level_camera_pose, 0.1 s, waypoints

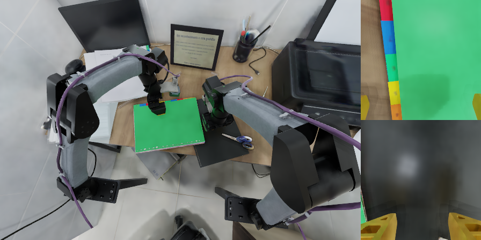R 114 604 196, 2 100 -4, 96 -1 28, 44. L -116 589 299, 18 96 -21, 14 -24 -96, 93. Camera 628, -5 94 35, 100 5 0
R529651299502600496596499528044 L471647325518596479514476404093

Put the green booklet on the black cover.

R528655300501600499596499528044 L472651323519596481514478403093
